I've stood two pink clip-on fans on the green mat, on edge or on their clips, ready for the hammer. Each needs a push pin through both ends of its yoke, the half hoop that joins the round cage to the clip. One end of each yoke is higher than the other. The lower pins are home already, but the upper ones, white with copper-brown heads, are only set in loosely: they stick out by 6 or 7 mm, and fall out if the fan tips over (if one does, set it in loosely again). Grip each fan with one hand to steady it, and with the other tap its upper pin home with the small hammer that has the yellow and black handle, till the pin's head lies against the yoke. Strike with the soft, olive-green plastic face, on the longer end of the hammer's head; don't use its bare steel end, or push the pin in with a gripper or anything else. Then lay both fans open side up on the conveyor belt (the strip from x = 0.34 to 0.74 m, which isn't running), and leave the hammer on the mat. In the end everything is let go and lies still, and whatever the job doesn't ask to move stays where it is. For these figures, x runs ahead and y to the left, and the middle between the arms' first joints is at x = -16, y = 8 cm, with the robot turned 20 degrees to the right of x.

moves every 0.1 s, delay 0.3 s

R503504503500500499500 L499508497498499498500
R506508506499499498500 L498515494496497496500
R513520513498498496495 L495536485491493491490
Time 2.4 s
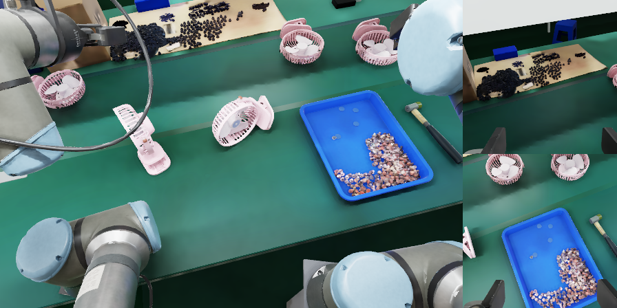C558 R579590359506588547599501485088 L431584378511552585599501487087

R519528518496497494495 L493551479487489487490
R526539524495496492490 L488567474479483479482
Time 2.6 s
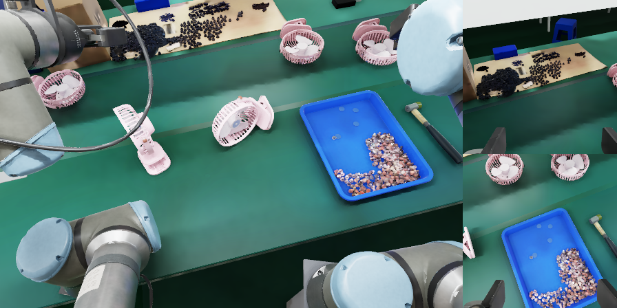C558 R579590359507588547599501485088 L431585378511552585599501487087

R529543527494495491494 L485570474475479473491
R531547528494495491489 L481561480472475470486
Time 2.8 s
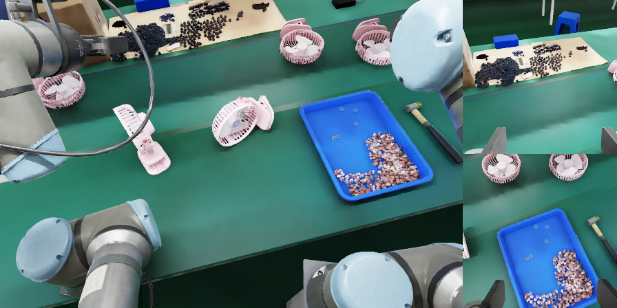C558 R582594362509588546599497487085 L430593375510557581599493493082

R531547527494495492494 L481549486473474470494
R532548525493495492490 L480534494473473470490
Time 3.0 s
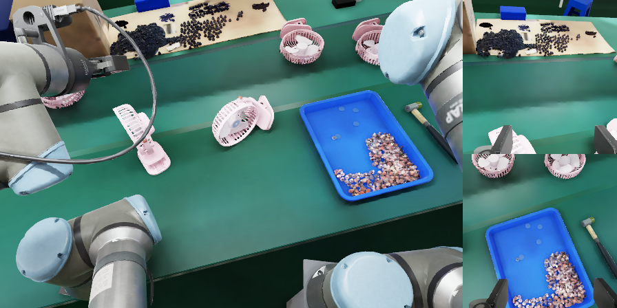C558 R587601367512589543599492490080 L428605370510567574598479505073

R533548524493494492495 L479527498473472469495
R533548523493494493490 L479522500473472470492
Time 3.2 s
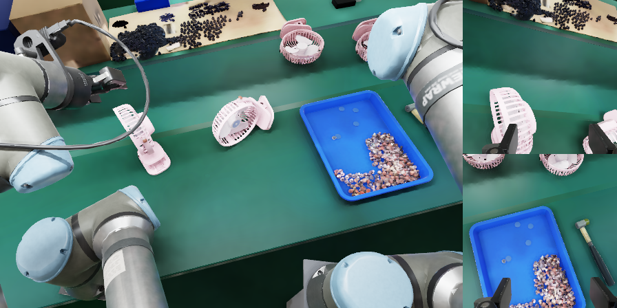C558 R592609372516590540599486493074 L425616366513577563590464526066

R533548522493494493494 L479522500473471471500
R532549521492495494489 L480521500474471471493
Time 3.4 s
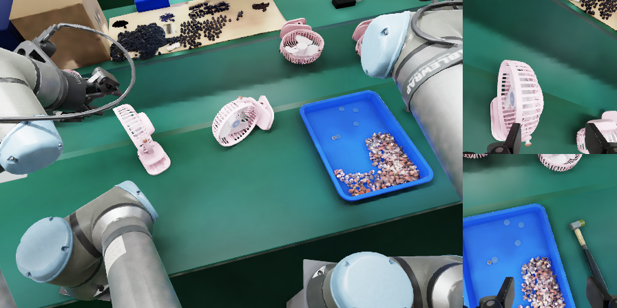C558 R597616375518591538598482496072 L422621365517582554580456542062

R532550520492495493494 L482520500474471471500
R533550519492495494490 L485518500474471471493
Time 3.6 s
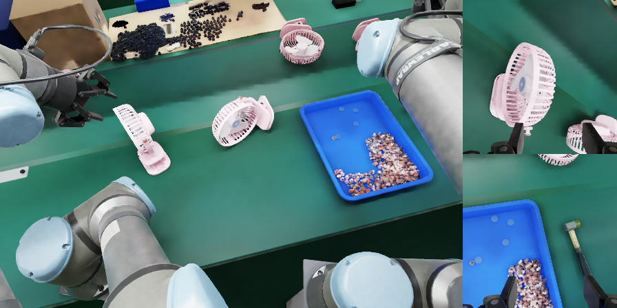C558 R604627381522592534597476502064 L417627365527587541556452567056

R533549519492494494495 L487517499473471471500
R533550517492494495491 L489514499473471471494
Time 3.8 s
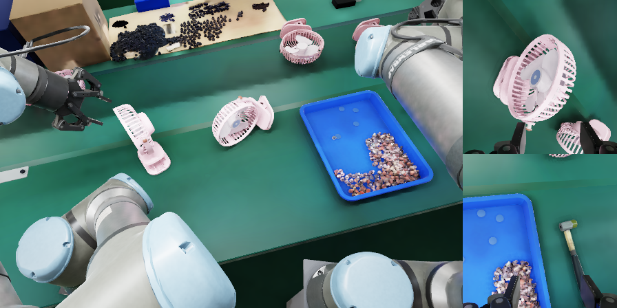C558 R610636384525592530596472507059 L414631365536588532533456584052

R533550517492494495494 L491513499473472470500
R533550515491495496490 L494511499474472470495
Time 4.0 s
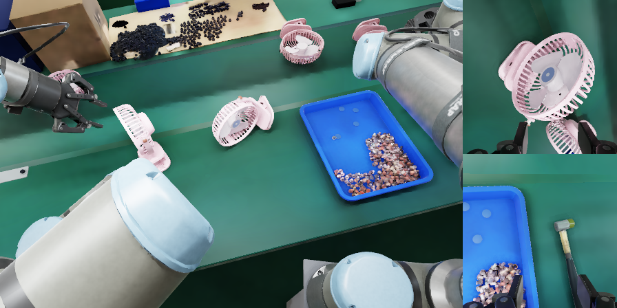C558 R614643387527592527595470510056 L412633365544586526515464592050

R534550515491494496494 L496510498474472470500
R530546512492495496491 L499508497473472470500
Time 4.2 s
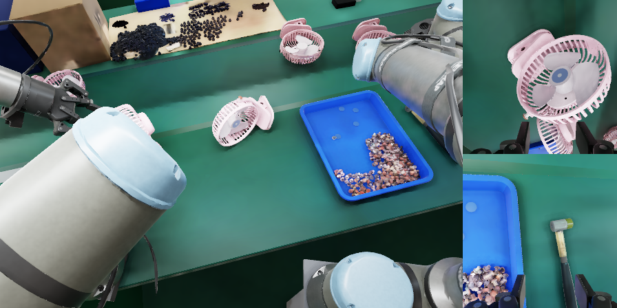C558 R622654391529593522593467517049 L409637365558579520487485598045

R527542510493495497500 L501507497473473469500
R518529507495497498495 L503506497473474468500
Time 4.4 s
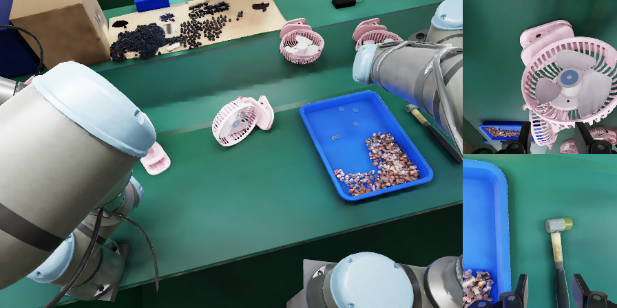C558 R628663394531593518591465522044 L408639364569569519468505595043

R513520505496498499500 L503505497474475467500
R506508502 L502504498476479469495
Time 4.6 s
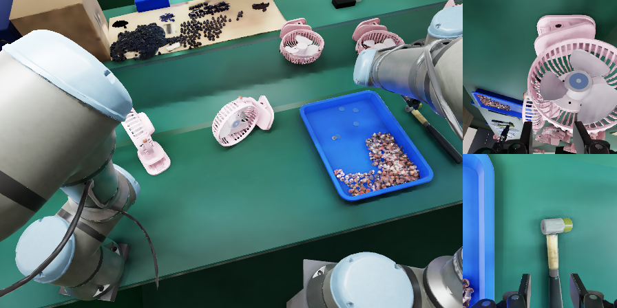C558 R633672396533593514590464527039 L408640364578559521456528585041

R503504501 L502504498479481471495
L501503499485487480495
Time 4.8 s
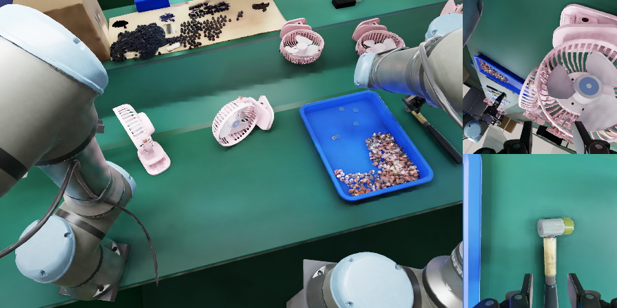C558 R636677397533593512589464530037 L409641363585546526451551571041

L501502499490491486500
L500501500496497494500
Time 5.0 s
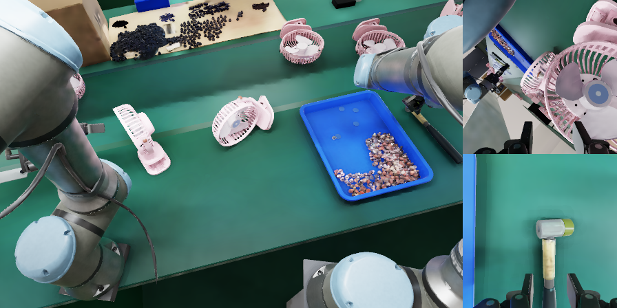C558 R637678398534593511588464530036 L409642363588536531453566558041

L500501500498499497500
hold
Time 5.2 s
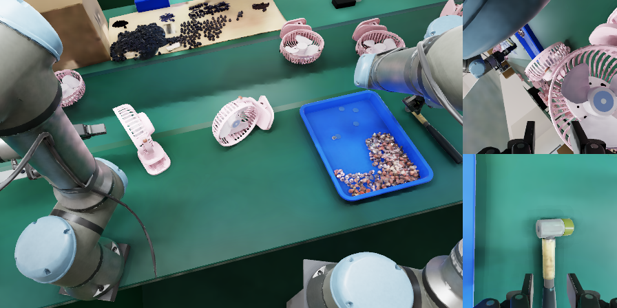C558 R637678398534593511588464530036 L409643362590525537460580544036

hold
hold
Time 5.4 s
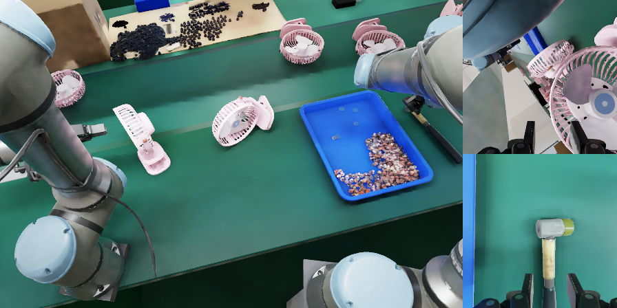C558 R637678398534593511588464530036 L409643362590522538462583542036

hold
R503507500 L506503501500499500500
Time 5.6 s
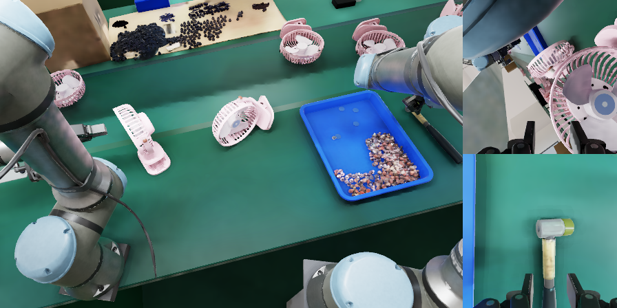C558 R637678398534593511588464530036 L409643362590522537462583541036

R506514500 L512506501
R512527500500499500494 L524510505500498500494
R514534501500499500494 L531512508500498500494
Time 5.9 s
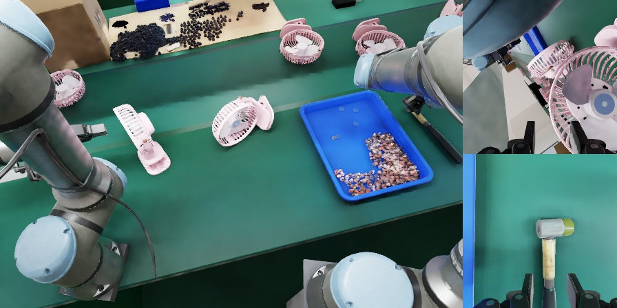C558 R638679398534593511588464530036 L409643363590522538462583541036

R513532501500499500492 L529510509500498500491
R509524500 L522506507
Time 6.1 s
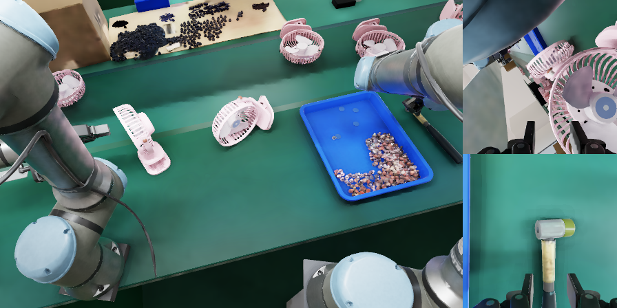C558 R639682398534593511588464530036 L412644363590522538462583541036

R505512500500500500470 L510502504500500500470
R503506500500500500472 L506501502500500500473
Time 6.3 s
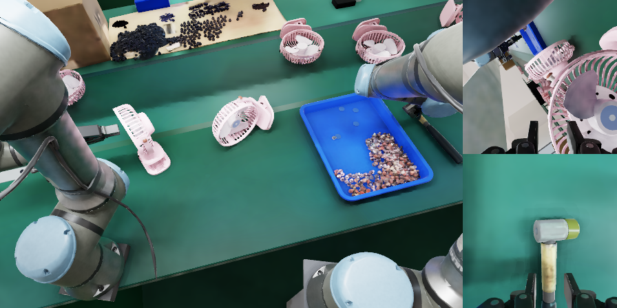C558 R642688398534593511588464531030 L418647364589522540461583541030

R501501500500500500473 L501501501500500500476
R500500500500500500485 L501501500500500500492
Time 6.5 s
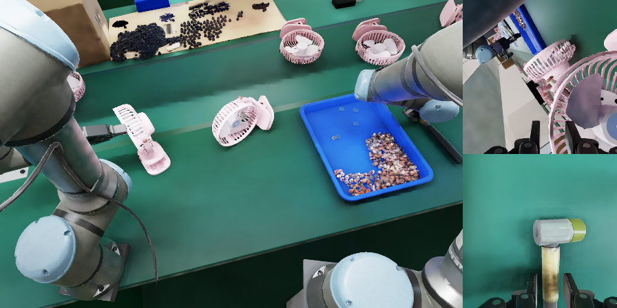C558 R643691398534593511588464531028 L421647366589522540461583540027

R500500500500500500485 L500501500500500500495
R500500500500500500485 L500501500500500500495
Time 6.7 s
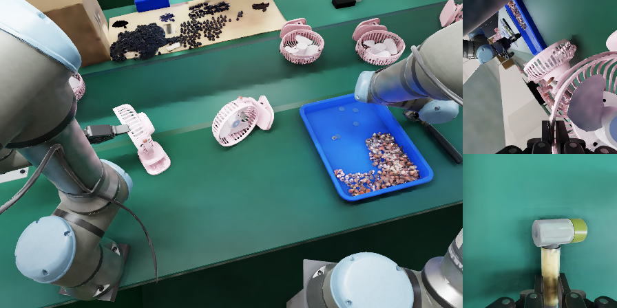C558 R643693398534593512588464531016 L422648366589522540461583541007

L500500500500500500495
R499493499500500501490 L500495500497500499495
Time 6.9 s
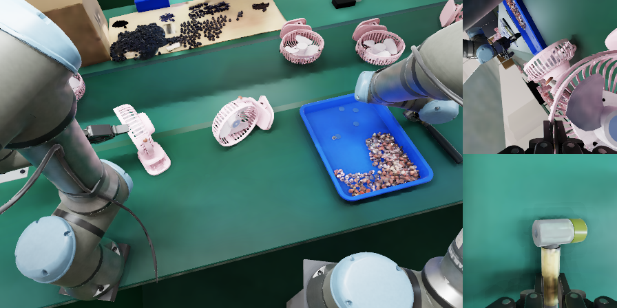C558 R643693398534593512588464531016 L422648366589522540461583541006

R497486497 L499489500494500497495
R492466493499499504490 L499487502487501492495
R488451490498499506490 L498490503482501489495
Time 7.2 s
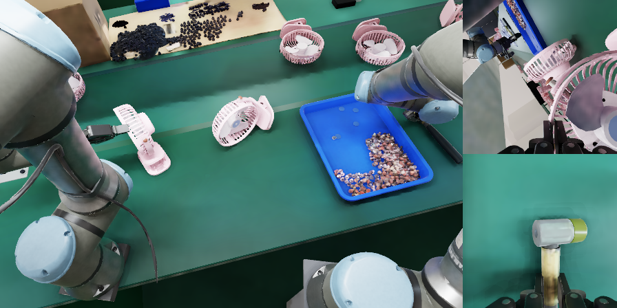C558 R643693398534593512588464531016 L422648366589522540461583540006

R472442484496498511490 L498494504478502486495
R460443479494498514490 L497496504477501486495
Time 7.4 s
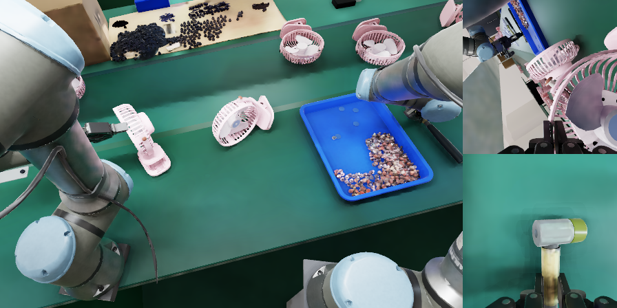C558 R643691398533594511588465531016 L422646366589522539462585538006

R442459473492496518490 L498500504477501486495
R433473472492496520490 L498503504477501487495
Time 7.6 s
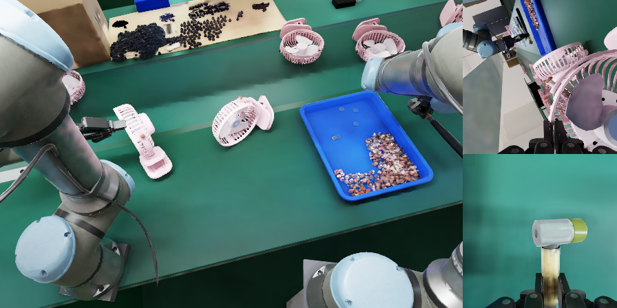C558 R640680395528595510590470533016 L421644367591519536470592526006

R426490470491496522490 L497508505477501486495
R425494470491496522490 L497511505477501486495
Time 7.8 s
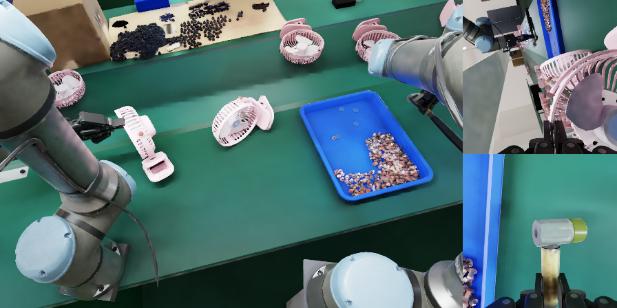C558 R632671391519598506591480535016 L421643368593516532479597512006

R425498470491496522490 L497515505477501486495
R425498470491496522490 L498517505478502487495
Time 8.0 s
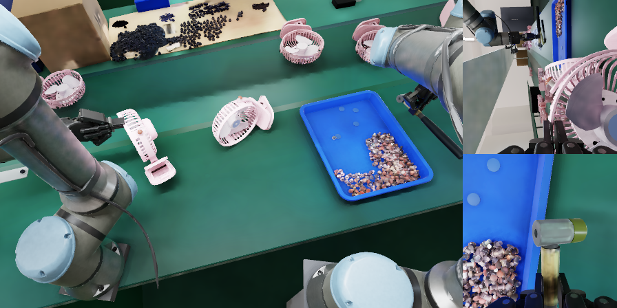C558 R619667386506600501592494538016 L420644368595513529488599498006

R425498470491496522490 L497519504479502488495
R425497470491496522490 L498519504481501489495
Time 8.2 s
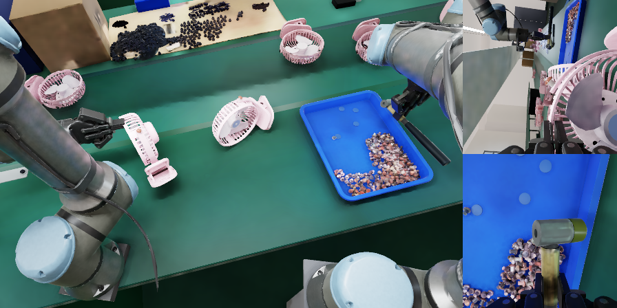C558 R606666380492599494591510540016 L420646369596508527497599483006

R425497469491496522490 L498516502487500492495
R425497469491496522490 L500513502491500494495
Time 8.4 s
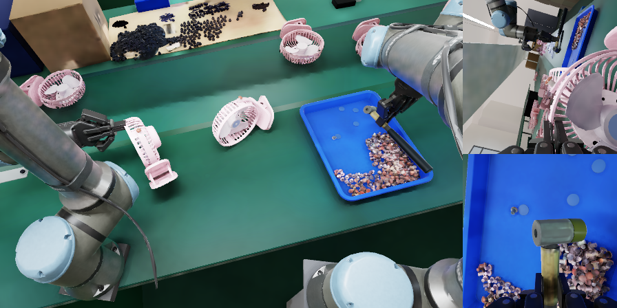C558 R592666375478597488588525541016 L419650370597504525504595470005

R425497469491496522490 L500507501496500497495
R425497470491496522490 L500503500
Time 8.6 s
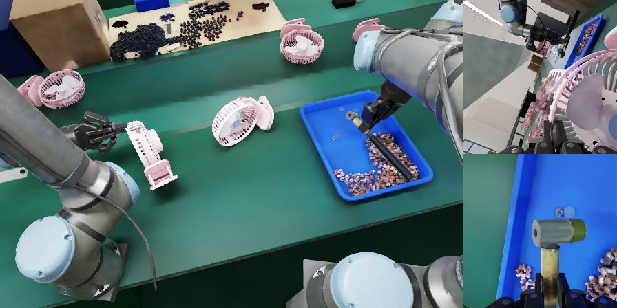C558 R578666369465592482582539542016 L419653371597500525510591459005

R426500471491496521490
R426504472492496520490
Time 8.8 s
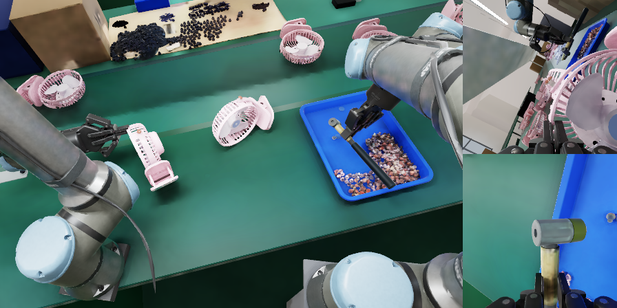C558 R565666363453585476574553541016 L419655371597498525513588455005

R431510475493497517490
R435513479494497515490
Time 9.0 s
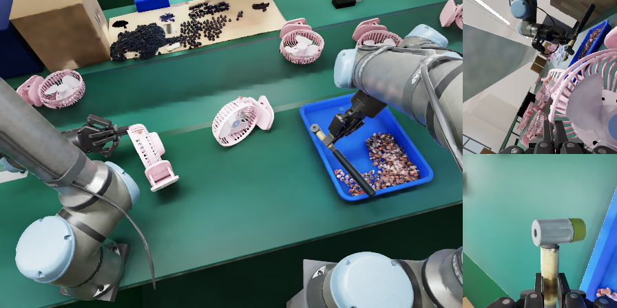C558 R551665358442576470565565539016 L419656371597498525514588454005

R439519483494498513490
R440522484494498512490
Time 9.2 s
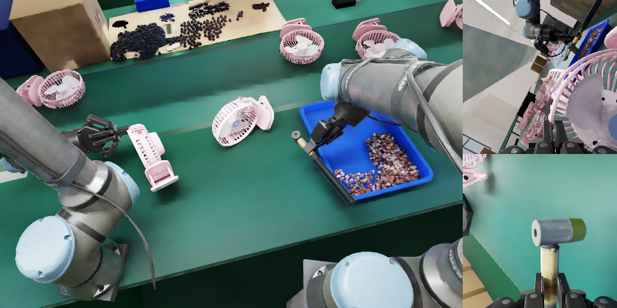C558 R538666353434567465556574537016 L419656371597498525514588454005

R442525485495498510490
R443525486496498510490
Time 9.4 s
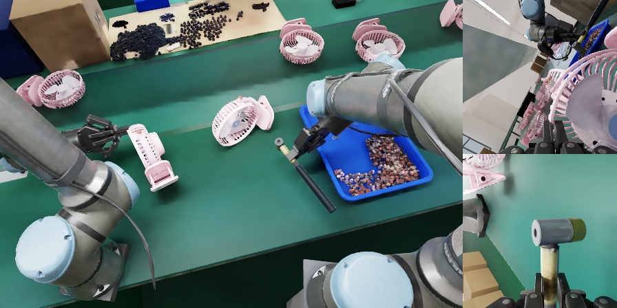C558 R529668350430561462550579536016 L419656371597498525514588454005

R456527489497499507490
R470528492497499505490
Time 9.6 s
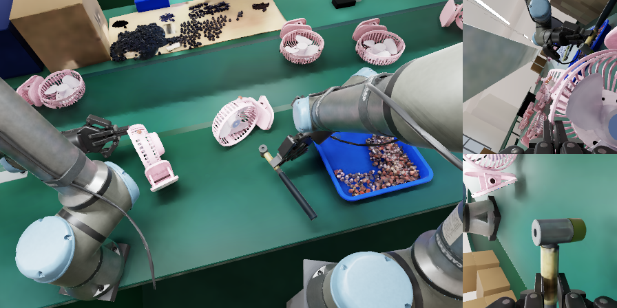C558 R515673347426552459542585533016 L419656371597498525514588454005

R487524496
R494520498
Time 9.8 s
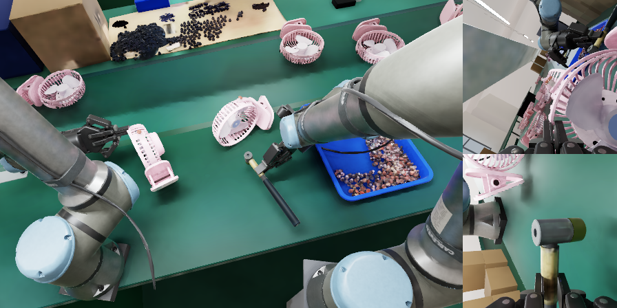C558 R505678344423547457536588531016 L419656371597498525514588454005

R499511499
R499505499
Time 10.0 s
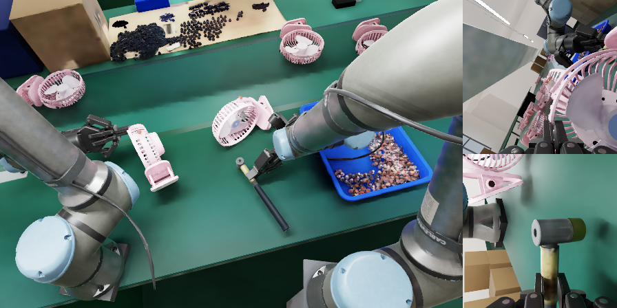C558 R501682343422545456534589530016 L419656371597498525514588454005

hold
hold
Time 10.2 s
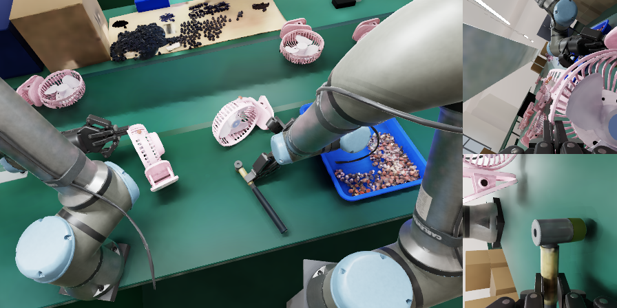C558 R500686343422544455533589530016 L419656371597498525514588454005

hold
R500499500500500500515
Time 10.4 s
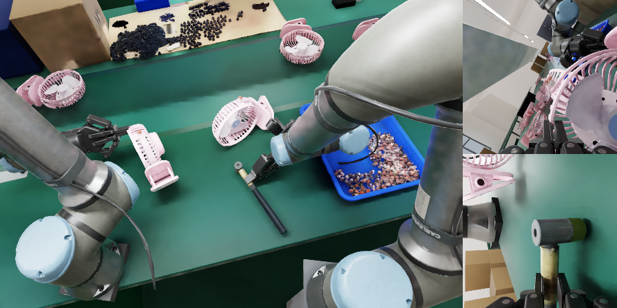C558 R500687343422544455533589530016 L419656371597498525514588454005

R501499501500500500515 L500501500
R501499501500500500515
R501499501501500500507 L500502500
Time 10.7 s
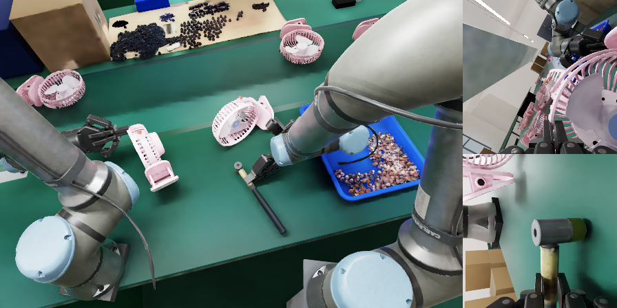C558 R500687343422544455533590530016 L419656371597498525514588454005

R506496504
R511492507503501499500 L500502500
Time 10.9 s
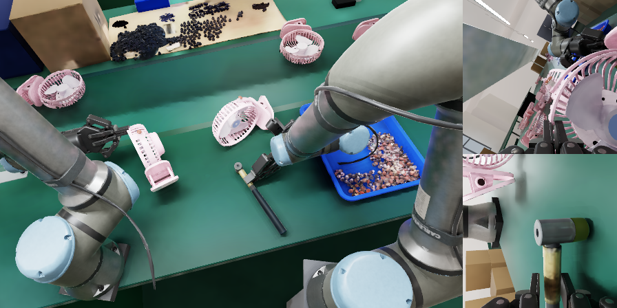C558 R500687343422544455533590529023 L419656371597498525514588454005

R512488510509503493500
R510486511515505487500
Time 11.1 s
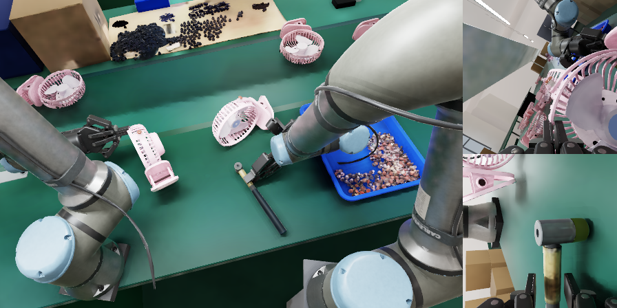C558 R500687343422544455533590530031 L419656371597498525514588454005

R501488509521508480505
R495492507524509478505
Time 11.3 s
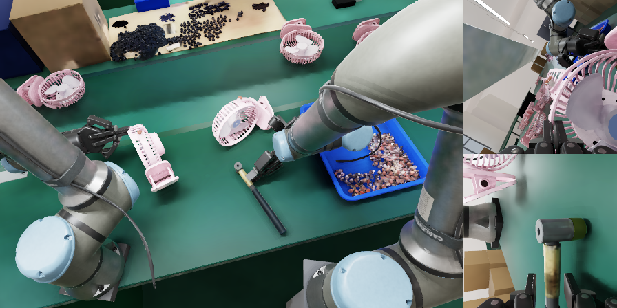C558 R502685344422546457535588532031 L419656371597498525514588454005

R489494505527510476508
R489494506527509476500
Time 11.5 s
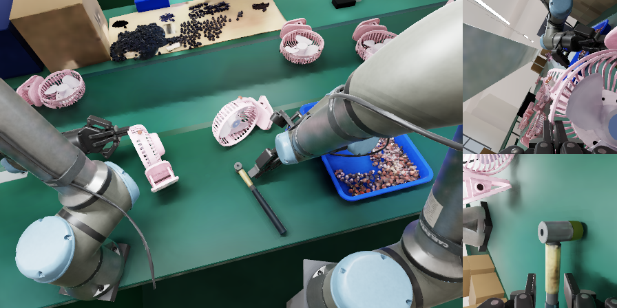C558 R504683346426557465544581539031 L419656371597498525514588454005

R488493506527509475507
R489493507527509476500
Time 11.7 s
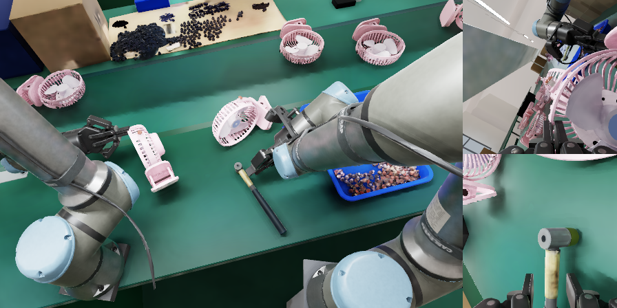C558 R503682347431569476554570546035 L419656371597498525514588454005

R490493506525509478506
R491493505523508480500
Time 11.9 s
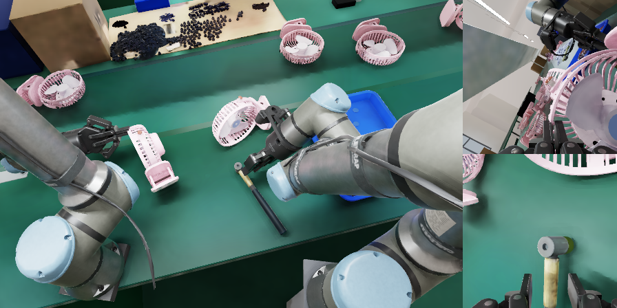C558 R500680348445584497569547554039 L419656371597498525514588454005

R494495503516506485500
R496497502511504490500
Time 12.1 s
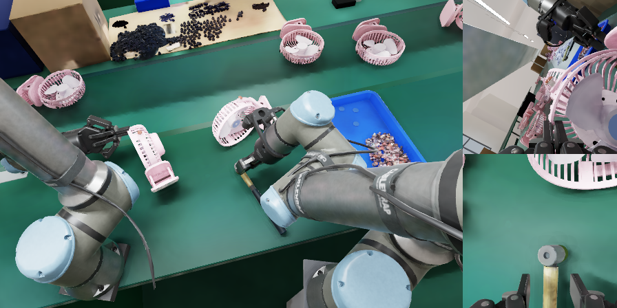C558 R498679350459590514578526556043 L419656371597498525514588454005

R499499501505502496500
hold
